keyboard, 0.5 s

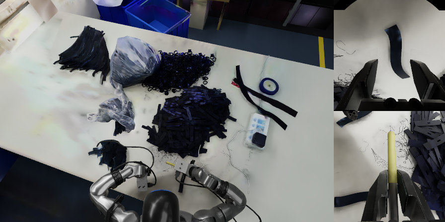R 39 989 215, -58 73 36, 37 -16 92, 12. L -146 1053 197, 0 99 12, -100 1 -6, 47. Camera 1091, -2 88 48, 100 2 0

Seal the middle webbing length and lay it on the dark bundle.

R> x12 L> f22 s1 x47
